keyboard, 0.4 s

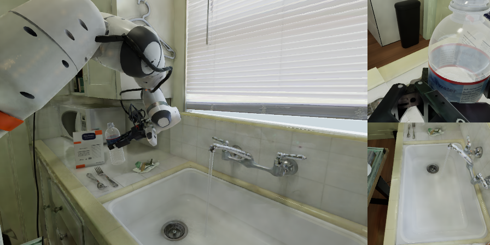R -332 257 810, -90 43 -11, -15 -5 99, 63. Camera 567, 0 18 98, 100 -1 0

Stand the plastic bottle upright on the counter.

> a8 f19 w9 k3 e1 j2 x40
